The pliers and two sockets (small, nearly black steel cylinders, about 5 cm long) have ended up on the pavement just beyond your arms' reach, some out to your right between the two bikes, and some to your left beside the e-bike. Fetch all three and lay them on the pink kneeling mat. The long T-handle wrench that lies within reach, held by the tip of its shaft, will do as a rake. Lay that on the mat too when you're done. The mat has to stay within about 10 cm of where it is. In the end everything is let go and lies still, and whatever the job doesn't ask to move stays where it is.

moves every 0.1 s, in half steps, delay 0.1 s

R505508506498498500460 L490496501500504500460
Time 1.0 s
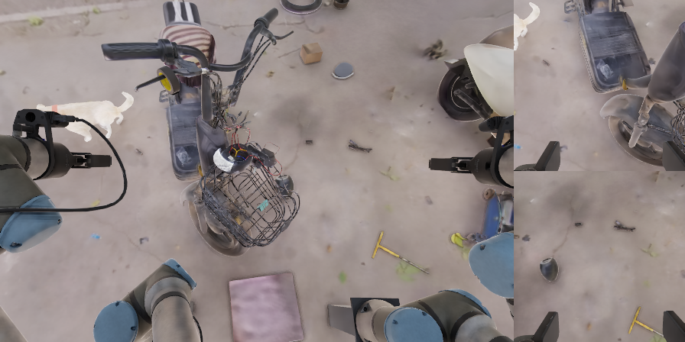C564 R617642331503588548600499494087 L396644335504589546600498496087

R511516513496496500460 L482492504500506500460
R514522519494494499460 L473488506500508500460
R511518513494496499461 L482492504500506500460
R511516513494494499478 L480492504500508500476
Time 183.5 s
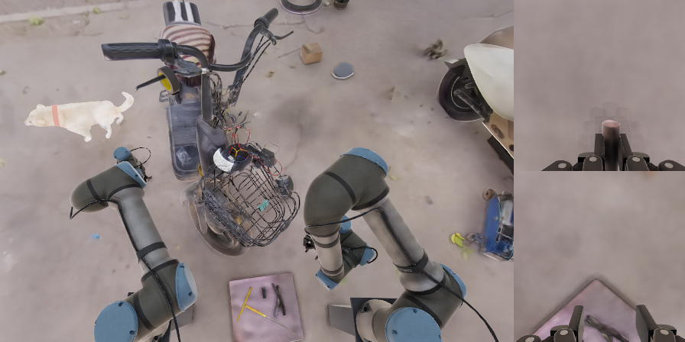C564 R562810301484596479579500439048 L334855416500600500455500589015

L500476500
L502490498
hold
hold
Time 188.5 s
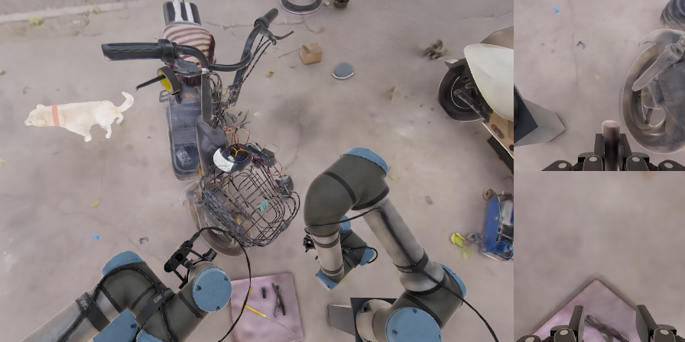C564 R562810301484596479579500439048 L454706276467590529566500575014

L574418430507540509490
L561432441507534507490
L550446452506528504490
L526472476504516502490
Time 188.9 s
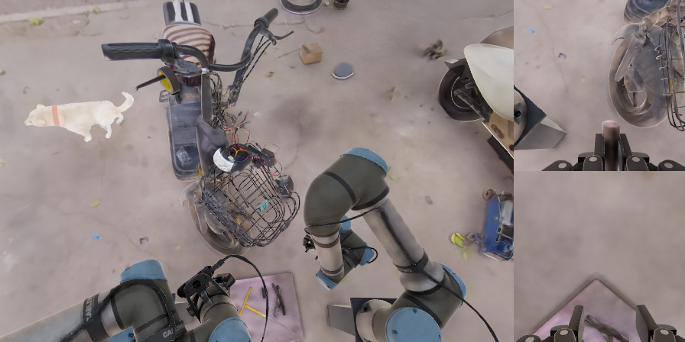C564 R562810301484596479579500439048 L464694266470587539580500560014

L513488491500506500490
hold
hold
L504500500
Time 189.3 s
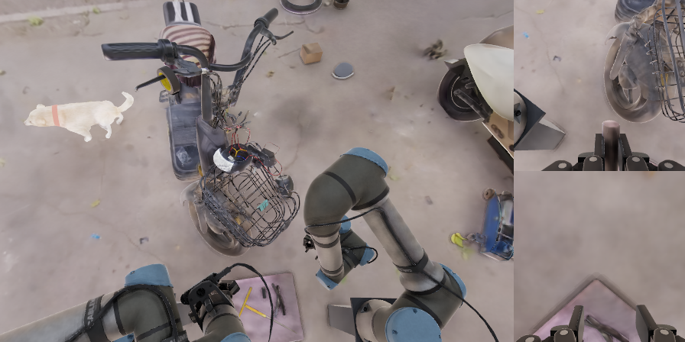C564 R562810301484596479579500439048 L467692264472587541583500556014

L516508501
L534518503498504500490
L554534505496504498490
L568546506492506497490
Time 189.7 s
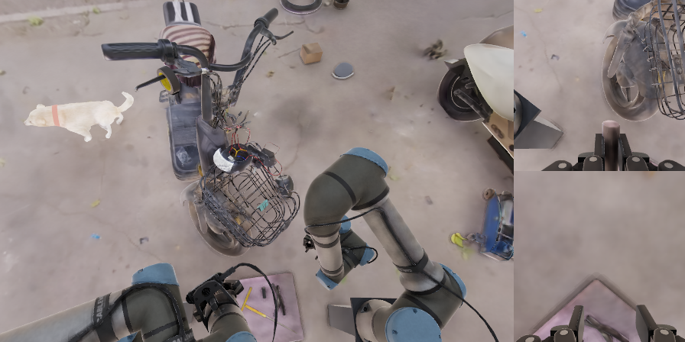C564 R562810301484596479579500439048 L470694264472587541583500556014

L582562505492506497490
L592576502490508497490
L602592499490510497490
L607606495488510495490
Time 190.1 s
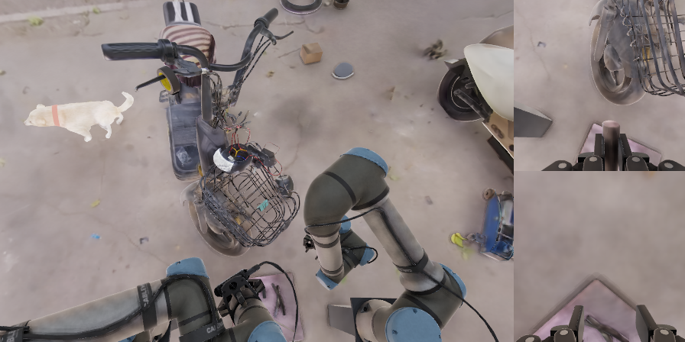C564 R562810301484596479579500439048 L485706265476589538585501552014

L609622491488510497490
L608638485486512495490
L604654479486512497490
L593668472484514495490
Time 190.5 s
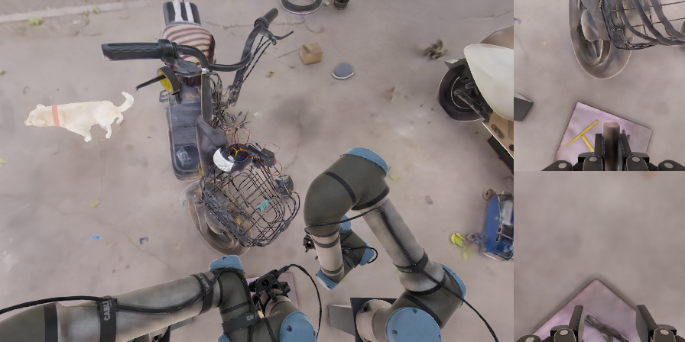C564 R562810301484596479579500439048 L505729263481593532589503546014

L581680465484514495490
L568688458484514495490
L551696448484514497490
L535698443484514495490
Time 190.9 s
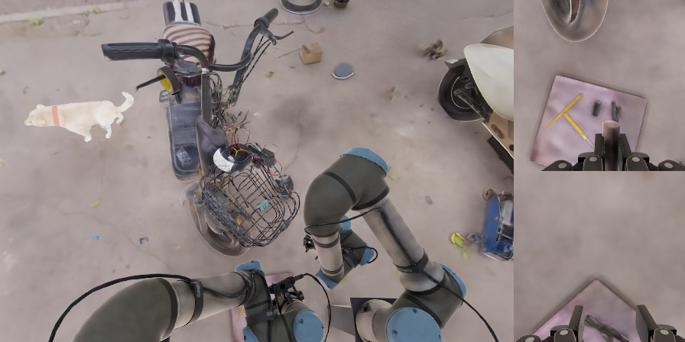C564 R562810301484596479579500439048 L520761256487596524593503538014

L515696439484514495490
L498694436486514495490
L482686432486514495490
L466678431486514495490
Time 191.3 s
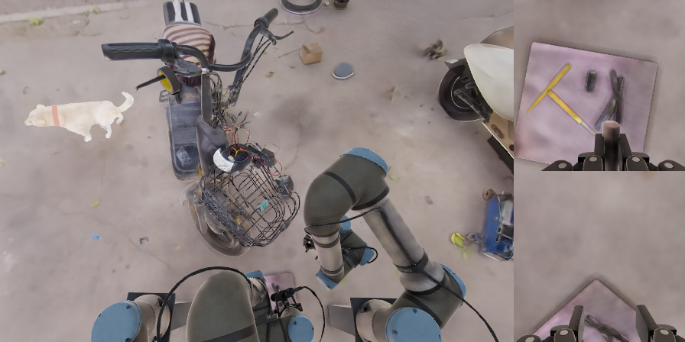C564 R562810301484596479579500439048 L522797245492598516596503529014

L452664432486514495490
L440652433486514497490
L433636436488512497490
L429620440488510497490
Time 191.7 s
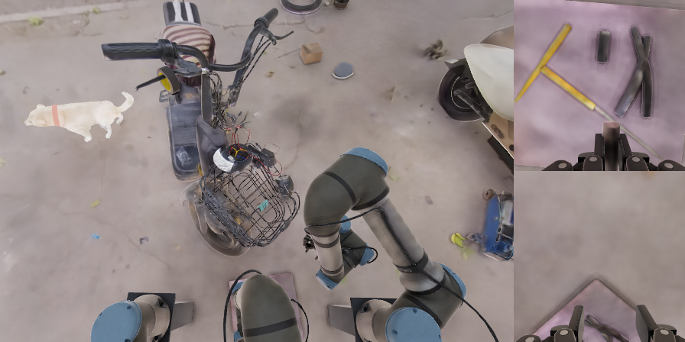C564 R562810301484596479579500439048 L514826233496600508598502520014

L428602446490510495490
L430586452492510497490
L437568460494508497490
L447554467494506499490
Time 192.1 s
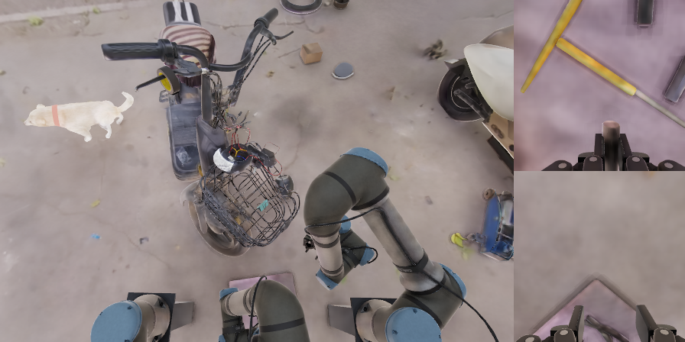C564 R562810301484596479579500439048 L501844223499600503599501514014

L460538476494504497490
L475524486
L489510493
L496504498
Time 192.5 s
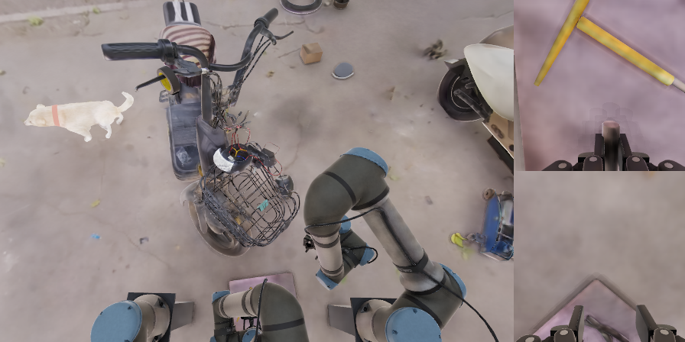C564 R562810301484596479579500439048 L495851219500600500599500512014

hold
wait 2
L498512500
L500524500
L500530500
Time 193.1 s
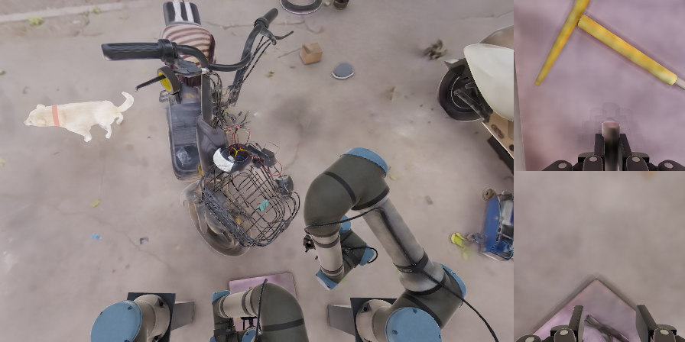C564 R562810301484596479579500439048 L494852219500600500599500512014

L500524500
L498518500
L500512500
L500510500
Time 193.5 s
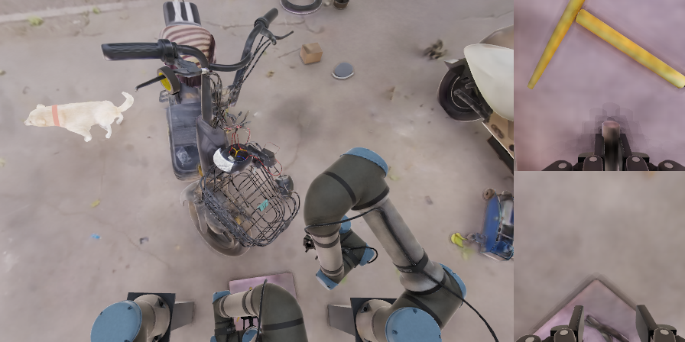C564 R562810301484596479579500439048 L494856219500600500599500512014

L500504500500500500523
L500502500500500500523
L500500500500500500523
L500500500500500500514
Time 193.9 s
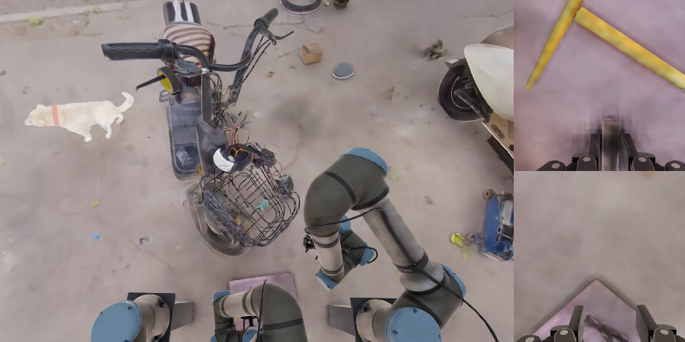C564 R562810301484596479579500439048 L494857219500600500599500512029

hold
hold
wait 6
L500474500
L500448500
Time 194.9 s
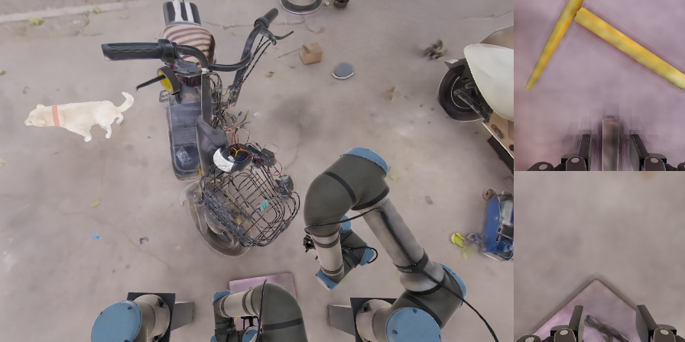C564 R562810301484596479579500439048 L494857219500600500599500512037

L504406500
L510384499
L522368498
L531370495
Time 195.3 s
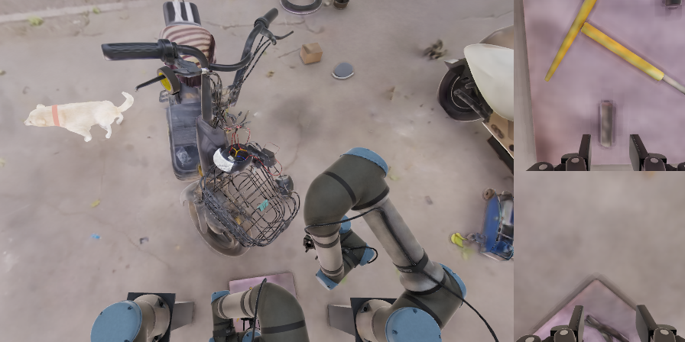C564 R562810301484596479579500439048 L495840219500600500599500512037

L539370495
L539370493
L541370493
L539370493
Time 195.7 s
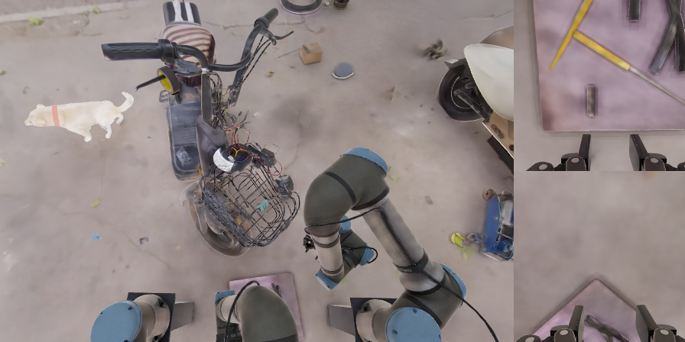C564 R562810301484596479579500439048 L502817218500600500599500512037

L541372493
L539374493
L533394495
L524414496
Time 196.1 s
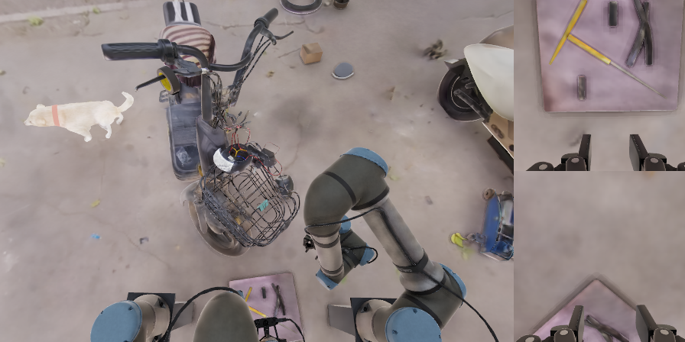C564 R562810301484596479579500439048 L509794217500600500599500512037

L512456497
L508480499
hold
hold
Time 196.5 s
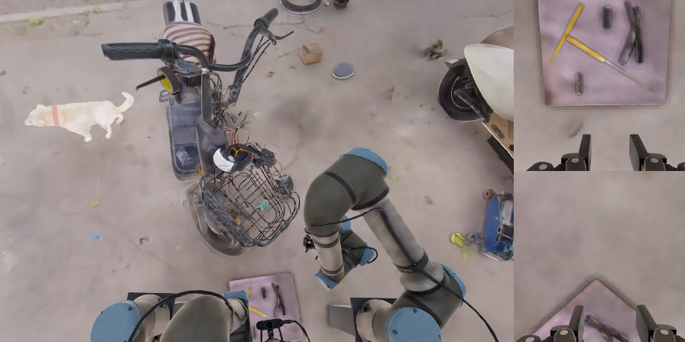C564 R562810301484596479579500439048 L511786217500600500599500512037

hold
hold
hold
hold
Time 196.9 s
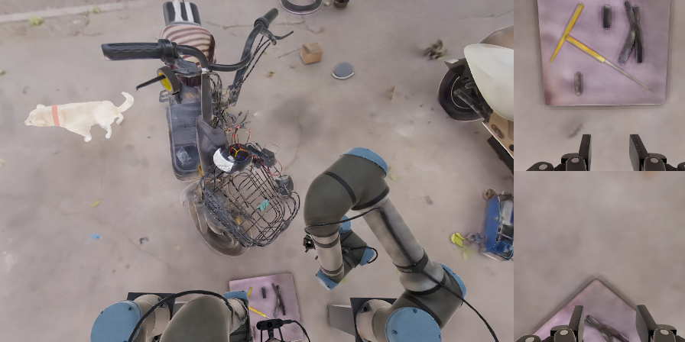C564 R562810301484596479579500439048 L511785217500600500599500512037

hold
hold
hold
hold
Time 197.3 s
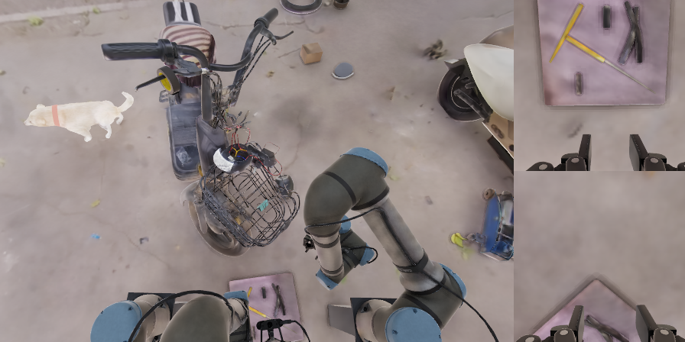C564 R562810301484596479579500439048 L511785217500600500599500512037

hold
hold
hold
hold
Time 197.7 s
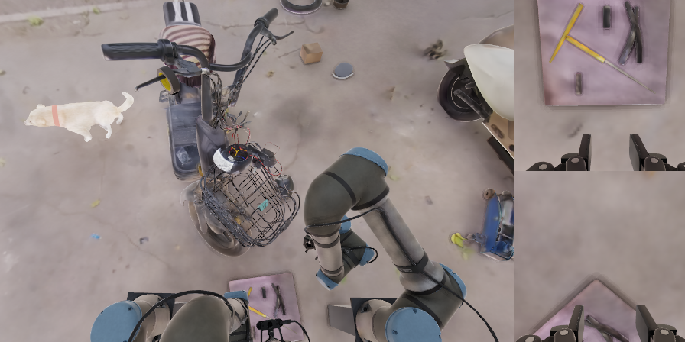C564 R562810301484596479579500439048 L511785217500600500599500512037

done
